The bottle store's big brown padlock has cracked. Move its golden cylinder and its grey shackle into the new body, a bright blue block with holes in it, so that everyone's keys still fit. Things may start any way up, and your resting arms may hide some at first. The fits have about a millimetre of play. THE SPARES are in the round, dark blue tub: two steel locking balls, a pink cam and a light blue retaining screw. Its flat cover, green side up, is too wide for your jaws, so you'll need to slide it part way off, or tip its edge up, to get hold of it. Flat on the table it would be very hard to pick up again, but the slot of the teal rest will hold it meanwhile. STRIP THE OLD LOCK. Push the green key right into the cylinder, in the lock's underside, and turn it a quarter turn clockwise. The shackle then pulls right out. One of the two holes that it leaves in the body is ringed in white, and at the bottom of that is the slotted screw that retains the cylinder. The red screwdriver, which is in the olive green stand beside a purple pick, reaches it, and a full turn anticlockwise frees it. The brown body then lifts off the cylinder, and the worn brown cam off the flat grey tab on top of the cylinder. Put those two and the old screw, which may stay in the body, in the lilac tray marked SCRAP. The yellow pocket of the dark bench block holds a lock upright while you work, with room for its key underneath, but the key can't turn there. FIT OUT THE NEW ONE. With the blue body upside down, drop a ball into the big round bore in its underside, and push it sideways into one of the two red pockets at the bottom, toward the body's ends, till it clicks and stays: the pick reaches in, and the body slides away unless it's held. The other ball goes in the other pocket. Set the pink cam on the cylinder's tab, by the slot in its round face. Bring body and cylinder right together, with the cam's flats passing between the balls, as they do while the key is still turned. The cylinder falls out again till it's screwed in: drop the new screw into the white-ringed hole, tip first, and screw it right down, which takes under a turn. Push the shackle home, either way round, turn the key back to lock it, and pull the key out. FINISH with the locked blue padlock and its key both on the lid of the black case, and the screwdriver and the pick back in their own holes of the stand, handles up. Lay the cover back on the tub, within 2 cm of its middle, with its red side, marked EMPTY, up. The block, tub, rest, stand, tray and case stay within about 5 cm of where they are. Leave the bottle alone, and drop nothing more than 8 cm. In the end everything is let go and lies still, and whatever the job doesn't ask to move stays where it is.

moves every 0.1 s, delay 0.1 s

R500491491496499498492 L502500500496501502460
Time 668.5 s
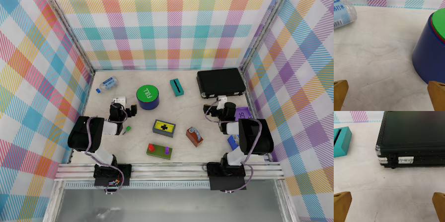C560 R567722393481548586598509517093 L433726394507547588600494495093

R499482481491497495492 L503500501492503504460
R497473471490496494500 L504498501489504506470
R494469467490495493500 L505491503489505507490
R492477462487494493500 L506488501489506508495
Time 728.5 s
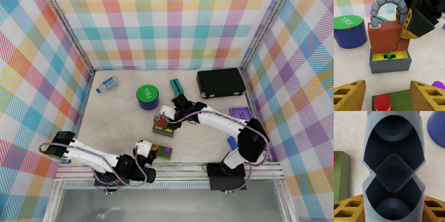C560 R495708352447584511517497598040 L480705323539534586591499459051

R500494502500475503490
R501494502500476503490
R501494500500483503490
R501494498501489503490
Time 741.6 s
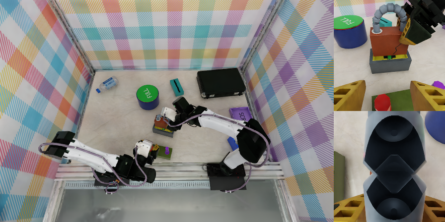C560 R496713352446582518527496596040 L480705323539534586591499459051

R499503499
R500501499
R500500499
hold
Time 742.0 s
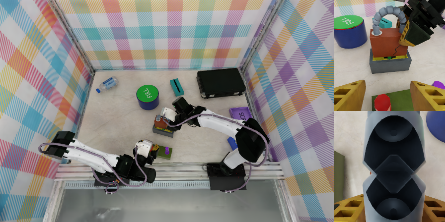C560 R495714352446583518527497596040 L480705323539534586591499459051

hold
R500504499
R500507499
R500509499
R500512499
R501514498
R501515498
R501512499
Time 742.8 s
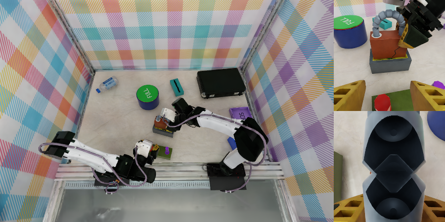C560 R495715353446583518527497596040 L480705323539534586591499459051

R501512498
R501512498
R501512498
R501512498
R502512499
R502512498
R501512498
R501512499
R501512499
R501512498
R501512499
R502512498
R501512498
R502509498
R502505497
R502502496
R502499495
R502500495
R502500495
R502500495
R502500495
R502500495
R502500495
R502500495
R502500496
R502499497
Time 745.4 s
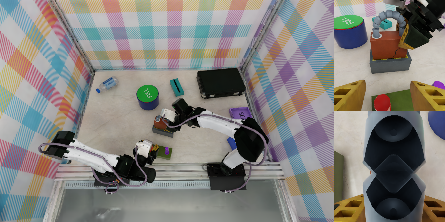C560 R495716352446583517527497596040 L480705323539534586591499459051

R502499499
R502499499
R502499499
hold
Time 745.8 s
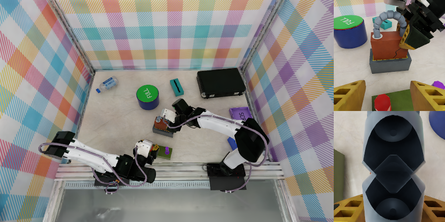C560 R496715351446582517527497596040 L480705323539534586591499459051

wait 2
R501503501
R501506501
R501507501
R501509502
R501512502
R501513502
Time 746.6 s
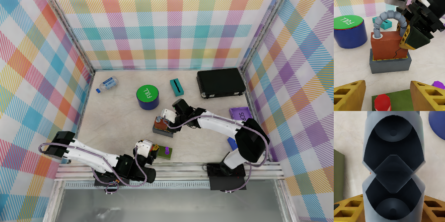C560 R496715351446582518526497596040 L480705323539534586591499459051

R501512501
R500510501
R500509501
R500509501
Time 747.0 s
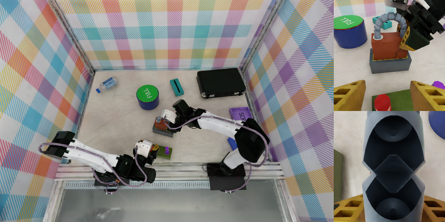C560 R496716351445582518527496596040 L480705323539534586591499459051

R500509501
R500508501
R499508500
R499507499
R500504499
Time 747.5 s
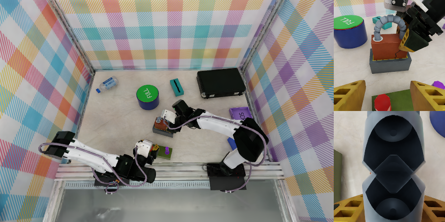C560 R496718352446582518527497596040 L480705323539534586591499459051

R500502499
R500502499
R500502499
R500502499
R500502499
R500502499
R500502499
hold
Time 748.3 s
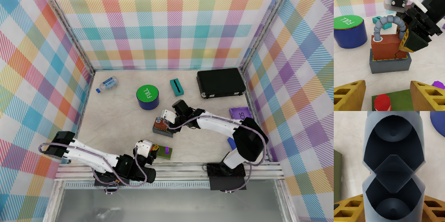C560 R496718352446582517527497596040 L480705323539534586591499459051

hold
R501502500
R501502500
R501502500499500499520
R501502500499500499520
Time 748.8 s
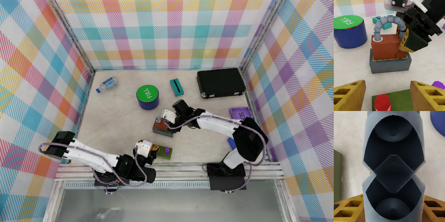C560 R496718352445582517526498596040 L480705323539534586591499459051

R501502500499500499519
R504501500
R505501501
R505501501500501497500
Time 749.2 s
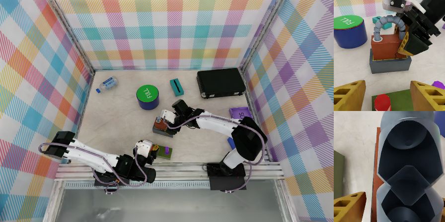C560 R494718351444581515525499597059 L480705323539534586591499459051

R512491499500501497500
R518482497
R526468494
R531455494
R518444498501502498500
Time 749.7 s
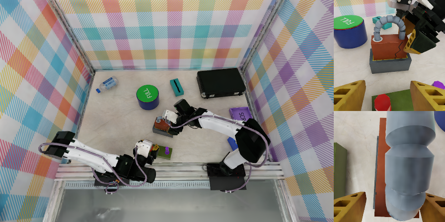C560 R500713350446582516525498597059 L480705323539534586591499459051

R503443500498501494500
R490445501496501490500
R487454499495503486500
R495484493493503486500
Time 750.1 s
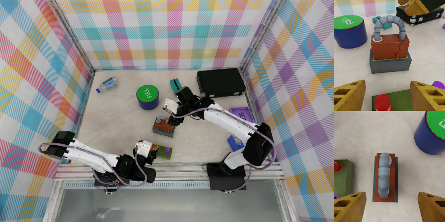C560 R494690354445581519524494597059 L480705323539534586591499459051

R505507491493504487500
R512519493493505489500
R508517497496505492500
R503514498497504494500
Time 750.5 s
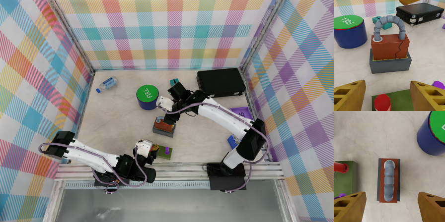C560 R493691353451586515525497597059 L480705323539534586591499459051

R501513499498503495500
R502512499498503496500
R503509500499503496500
R503506500499503497500
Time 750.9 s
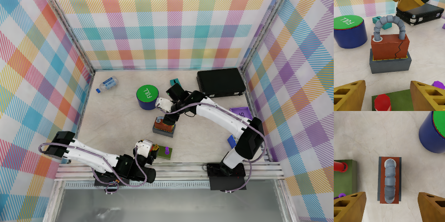C560 R493692353453587515525497597059 L480705323539534586591499459051

R503506500499503497500
R503506500499503497500
R503506499499503497500
R503506499499503497500
R503505499
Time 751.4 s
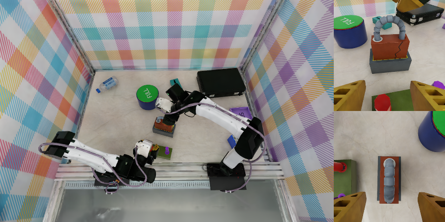C560 R493693353454587516527497596059 L480705323539534586591499459051

R503504499
R503504499
R502503498
R502503498
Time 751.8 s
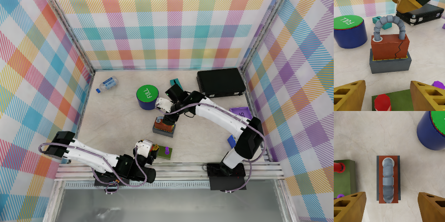C560 R493693353455588516528497596059 L480705323539534586591499459051

R502502498
R501501498
hold
hold
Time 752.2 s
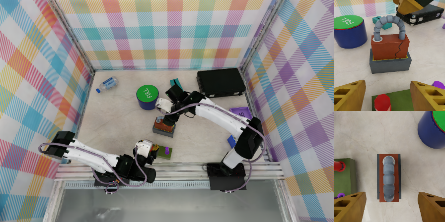C560 R493694353456588516528497596059 L480705323539534586591499458051

hold
hold
R495506500501499501500
R492510501
R489512502
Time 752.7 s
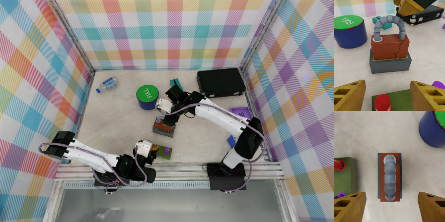C560 R494696352457589514527498596059 L480705323539534586591499458051

R488505506503499502500
R487502508504500504500
R488501509504500504500
R488502509504500504500
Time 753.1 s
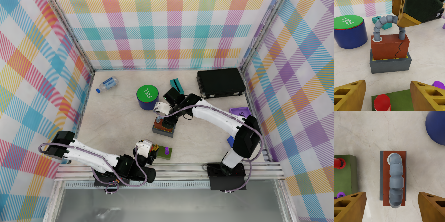C560 R492700351458590513526498597059 L480705323539534586591499458052

R488503509503500504500
R488503509503500504500
R488502509503500504500
R489500508503500504500
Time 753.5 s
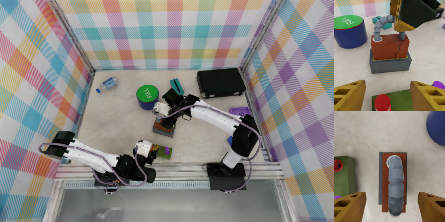C560 R491702352458590513526498597059 L480705323539534586591499458052

R491497507504500504500
R492496506503501504500
R493495506503501504500
R493494506503501504500
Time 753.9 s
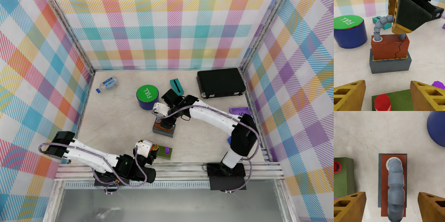C560 R490703352458590513526498597059 L480705323539534586591499458052

R493495506503500504500
R494495505503500503500
R496496503
R498498502
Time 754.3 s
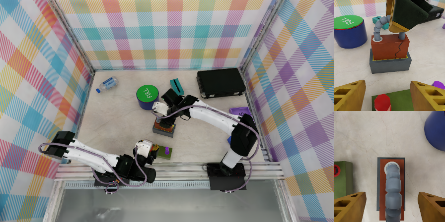C560 R488702353456588515526497596059 L480705323539534586591499458052

hold
hold
hold
hold
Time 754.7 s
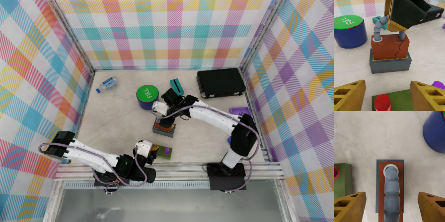C560 R488702354455588516526496596059 L480705323539534586591499458052

R501500500500500500460
R501500499500500500460
R501499500500500500460
R500498500500500500480
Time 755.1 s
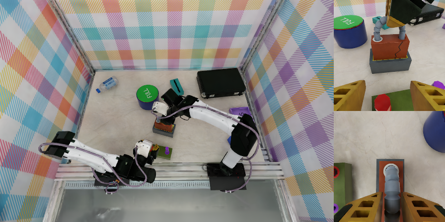C560 R488702354455588515526497596015 L480705323539534586591499459052

R500498500500500500485
R500498500500500500485
R500498500500500500485
R500490500
R500482500
R500473500
R500467499
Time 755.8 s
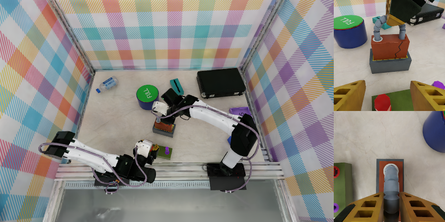C560 R488700354455588516527496596015 L480705323539534586591499458052

R501467499
R501470499
R501479499
R501489498
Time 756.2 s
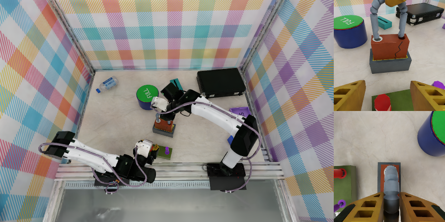C560 R487690354454587517527495596015 L480705323539534586591499458052

R503498497
R502500498
R501499499
R500498499
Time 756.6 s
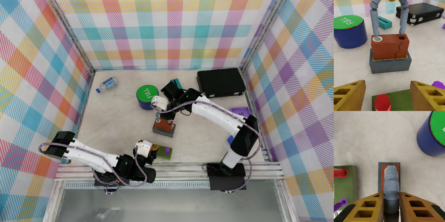C560 R488690354455588516527496596015 L480705323539534586591499458052

hold
hold
hold
hold
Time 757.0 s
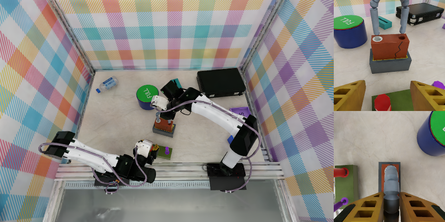C560 R488689354455588515527497596015 L480705323539534586591499458052

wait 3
L494500508496496500500
L488500515492493500500
L478499523486488499500
L472497526482486499500
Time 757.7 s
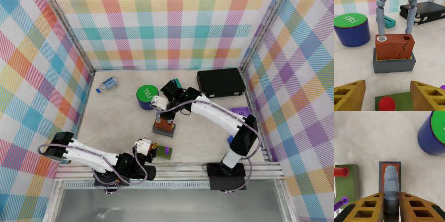C560 R488690354456588515527497596015 L476705327533538587594497466052

L469495524480485499500
L467495521480486500500
L476498512484493502500
L474498508484494503500
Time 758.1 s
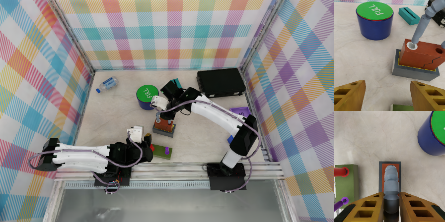C560 R488690354456588515527497596015 L465703337517551584599489487052

L471496508484493503500
L473493508485493501500
R491494499 L469491506486493501500
R483489499502499500490 L467491503485494501500
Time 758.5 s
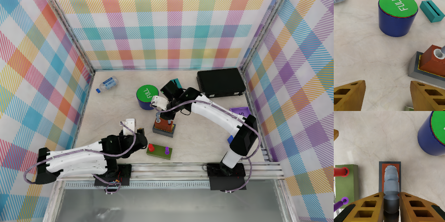C560 R488689354455588515526497596015 L455702342506562579599490501052

R479486498 L466490503485494501500
R474491495 L466489500486494501500
R469496494499501497490 L466490498486496501500
R464500492499501496490 L465490496486496501500
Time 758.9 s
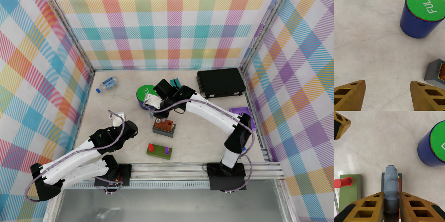C560 R477684353453587517523494597015 L441699344493571570598492518052

R477503494499502496490 L478492496489499500500
R480509494498503496490 L480492494490500499500
R479513494498504496490 L478493493490499499500
R468515494498504497490 L468490494490494498500
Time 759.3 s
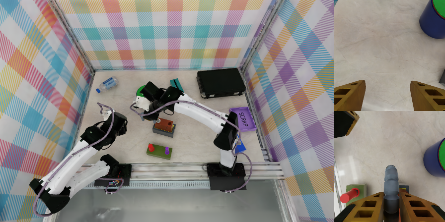C560 R466684350454587516523494597015 L429697344485578561596496529052

R475515493498502497490 L480491495493498498500
R477519494498503497490 L482493494493500497500
R478521495498503498490 L480495493493499497500
R471523494498503499490 L471494493492494497500
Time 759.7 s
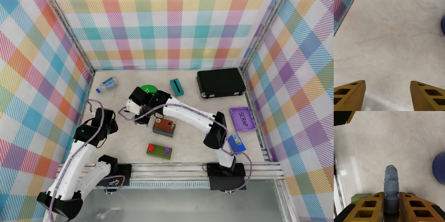C560 R457689347456589515523495597015 L417696342478582552591499541052

R477520494 L483494496495499497500
R475521495 L485496496495500496500
R473522497500503502490 L482498494495498495500
R467525497500503503490 L474498493495494494500
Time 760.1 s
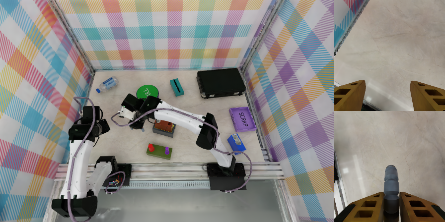C560 R449697343459590512523498597015 L407696338473586543585501552052

R472520499501502503490 L484497497497498495500
R473523499501502504490 L486498496498499494500
R474521500502502505490 L486498495499499494500
R473521500502502506490 L482498494500496494500
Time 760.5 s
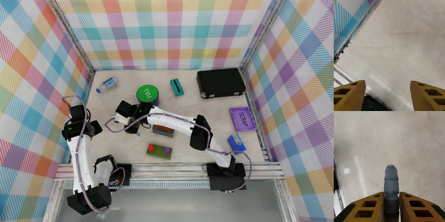C560 R442705340458590511523499597015 L398698334471590533578503562052

R476525499501501504490 L485498497500498495500
R483523500 L493497502502501495500
R489522502 L494496502503501496500
R493520504 L495495502504501496500
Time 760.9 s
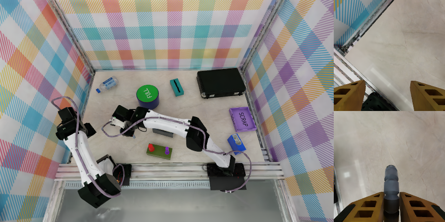C560 R437710339456589511522499597015 L392699330472592528574502568052

R494520503 L494495501504500497500
R496522503 L496496503504501497500
R496521502 L497496504504501497500
R497521502 L496496504504501497500
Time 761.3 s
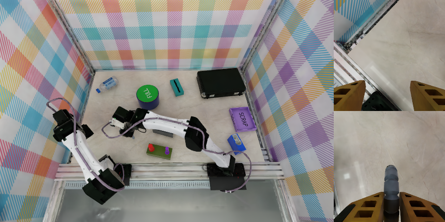C560 R436712339454588512523499597015 L390700328472592526571502571052

R497523502 L496496504504501497500
R498522502 L496496504504501497500
R498520502 L498494506504502498500
R499517501 L500494508505503498500
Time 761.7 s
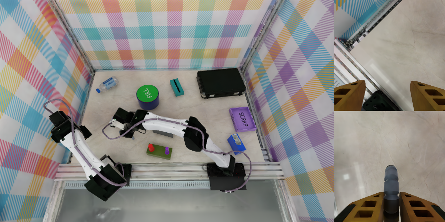C560 R435715339454588512523499597015 L388701326473593524568501573052

R499514502 L501493509505503499500
R499514501 L501493508505503499500
R500514502 L501493508505503499500
R500514502 L501493508505503499500
